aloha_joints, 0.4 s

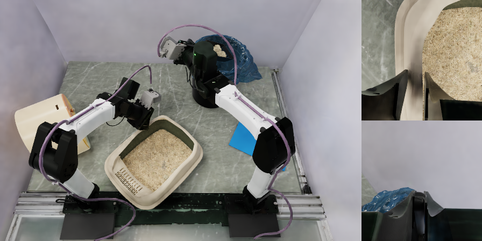R joints 34 101 90 8 11 -60, 495 -50 374, 92 38 -6, 24 -43 87, 11. L joints -24 92 64 -36 21 17, 296 114 113, 24 -50 -83, -73 -66 18, 21. Camera -182 -1 965, 51 -3 -86, -1 -100 3
[-0.423, 1.603, 1.117, -0.624, 0.361, 0.291, 0.25, 0.590, 1.760, 1.562, 0.140, 0.193, -1.051, 0.13]

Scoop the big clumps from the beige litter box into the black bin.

[-0.419, 1.609, 1.101, -0.624, 0.351, 0.304, 0.14, 0.473, 1.798, 1.580, 0.185, 0.123, -0.668, 0.00]
